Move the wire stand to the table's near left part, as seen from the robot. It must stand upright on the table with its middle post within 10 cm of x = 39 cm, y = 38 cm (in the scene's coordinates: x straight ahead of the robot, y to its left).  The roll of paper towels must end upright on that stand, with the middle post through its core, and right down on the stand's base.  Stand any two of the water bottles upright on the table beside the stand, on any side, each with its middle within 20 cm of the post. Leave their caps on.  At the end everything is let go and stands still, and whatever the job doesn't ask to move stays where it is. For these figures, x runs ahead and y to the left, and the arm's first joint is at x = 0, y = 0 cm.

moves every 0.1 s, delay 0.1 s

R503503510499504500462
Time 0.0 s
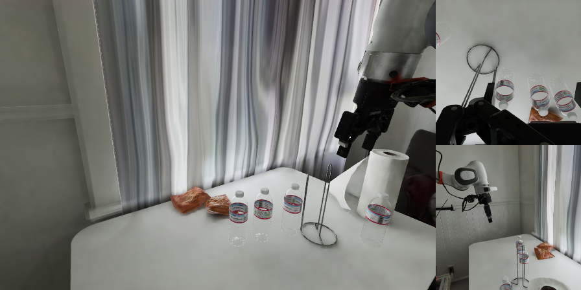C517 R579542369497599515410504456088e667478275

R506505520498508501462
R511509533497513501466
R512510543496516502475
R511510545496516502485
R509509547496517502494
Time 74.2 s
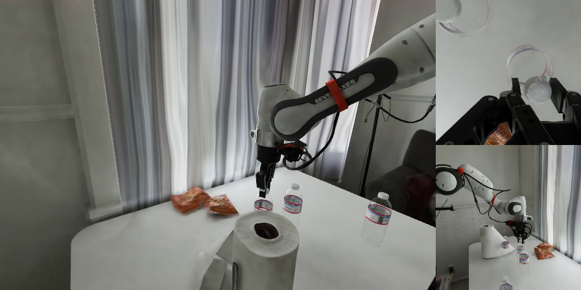C517 R539592411500600501450500413038e626484339

R502501500499500500471
R502501500499500500472
R502501499499500500472
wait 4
R501496499
R501491499
R501481499
R501471499
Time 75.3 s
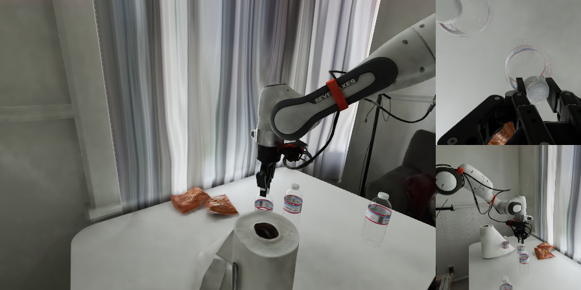C517 R539592411500600500450500414028e627484339

R499471499
R496473500
R494478500
R494483500
R494487501
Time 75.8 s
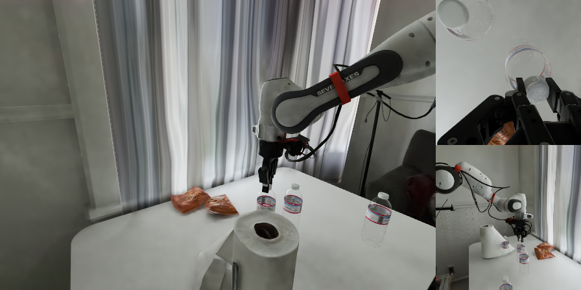C517 R540587410501600500450500414028e627483338

R496492501
R498496501
hold
hold
hold
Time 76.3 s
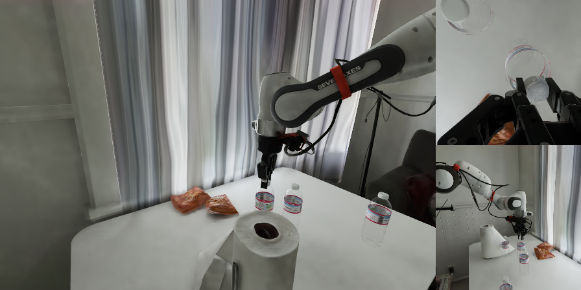C517 R539584410500600500450500413028e628482337

R503501490
R505499480
R510497466
R514495455
R516494455
R519493453503500500490
R520493453504501500490
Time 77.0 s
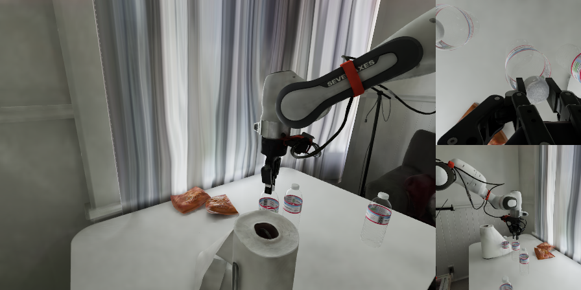C517 R541583399501600497451498413028e630479331

R520494452504502501490
R516496464504502502490
R515497464504503502490
R515498463504503502490
R515499458504503502490
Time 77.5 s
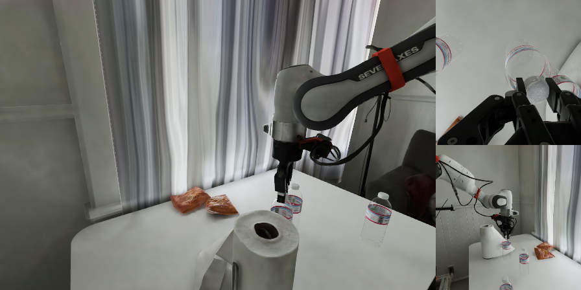C517 R546581383502600497453498412028e636474318

R512500467504503502490
R513503466505503502490
R513505466505503502490
R513508466504504503490
R511507473504504503490
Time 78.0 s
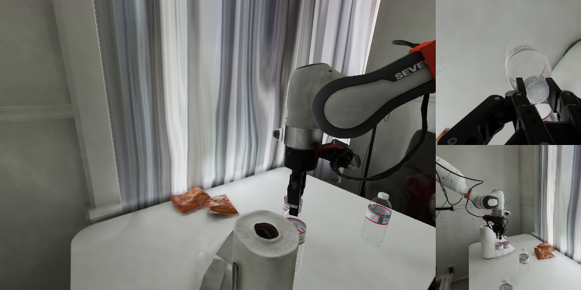C517 R550582369502600497453498412028e640472308

R508511481504504503490
R506514489505503502490
R504516493504503502490
R502516494504503502490
R500514496503503503490
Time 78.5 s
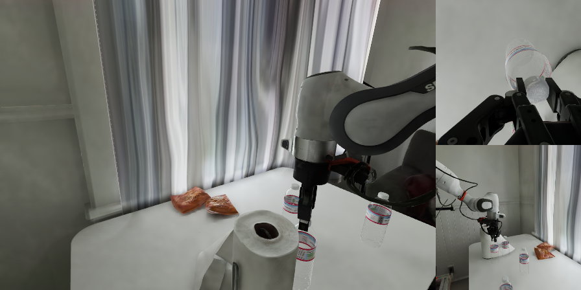C517 R553586361502600497453499412028e643472302

R499512498503503503490
R497511500503503503490
R497511501503503502490
R496511501503503502490
R495511501503503502490
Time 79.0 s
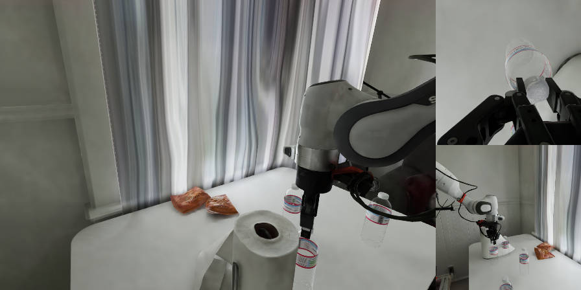C517 R554590360502600498452499412028e643472302

R494509502503502502490
R494507502503502502490
R494506503503502502490
R494505503503502502490
R495505503503502502490
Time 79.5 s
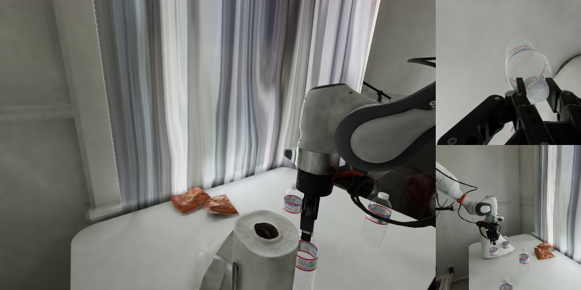C517 R554591360502600498452499412028e643472303

R495504503503502502490
R496504503502502501490
R498503502
R499502502
hold
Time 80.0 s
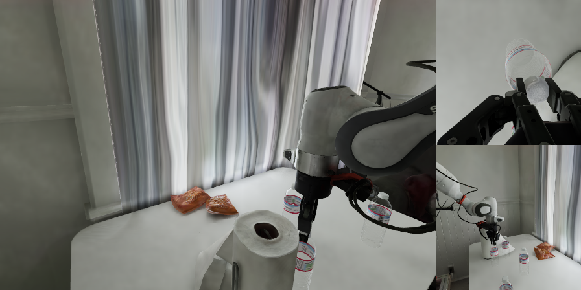C517 R553592360500600499450499413028e643472303

hold
R500500501500500500532
R500500501500500500532
R500500500500500500531
R501501500500500500523
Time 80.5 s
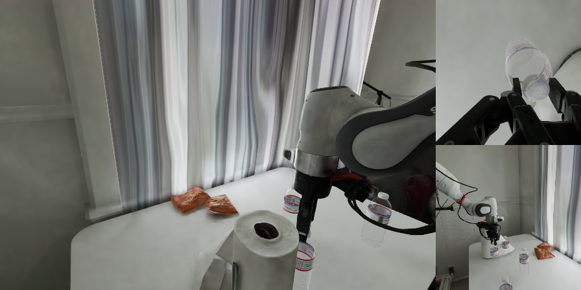C517 R552592361500600500450500413036e642472303

R502501499500500500514
R502501499500500500506
R502501499
R502501499
R502501499
R502501499
R502501499
R502501499
hold
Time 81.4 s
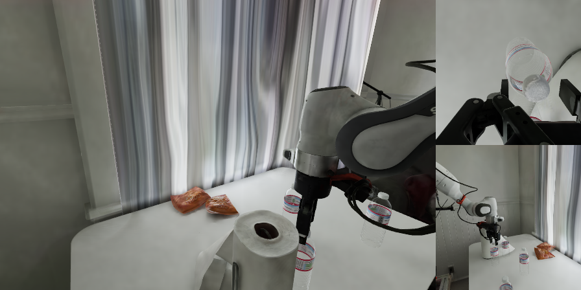C517 R552592361500600500450500413060e643472303

R501490500
R500479500
R500460500
R501443499
R501426497498500499527
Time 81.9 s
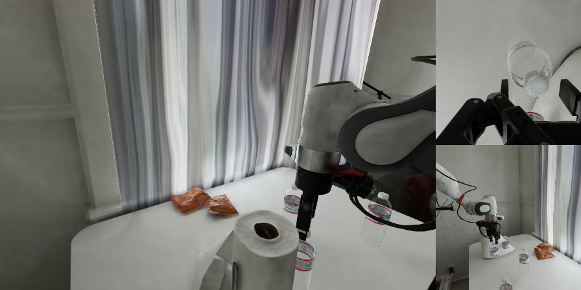C517 R552588361499600502450502413060e644472300

R501417496497499499527
R501416495497499500524
R501419495496498500515
R501445495496498500506
R500469495496497499500
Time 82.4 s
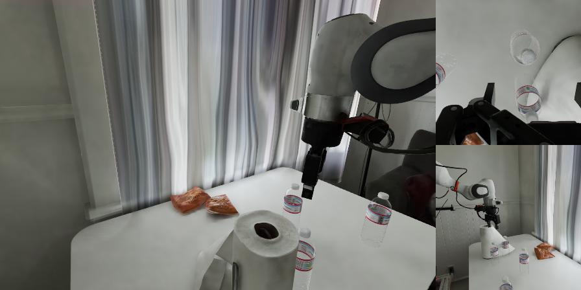C517 R553560362499600504448503414088e651472292

R500489495495497499500
R500498495495497498500
R499500496495497498500
R499500496495498499500
R497499497495498499500
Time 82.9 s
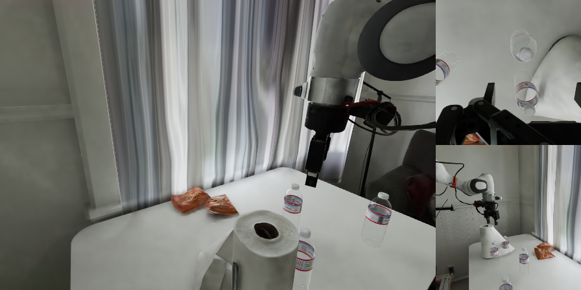C517 R553555361500600504449503414088e652472291

R497498499496499500500
R497498501
R498499501
hold
hold
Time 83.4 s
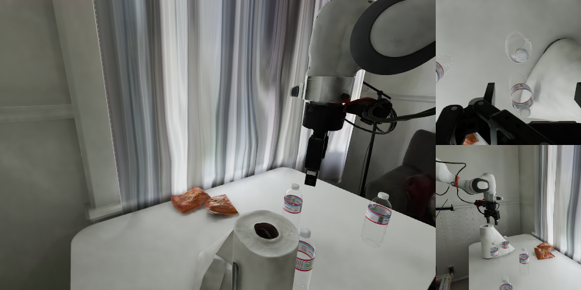C517 R552554361500600500450499413088e651472293

hold
hold
hold
hold
hold
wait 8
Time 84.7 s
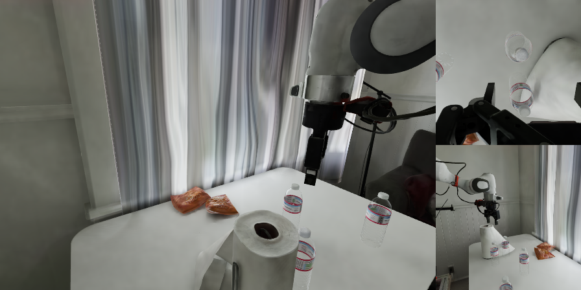C517 R552554361500600500450500413088e651472293

done
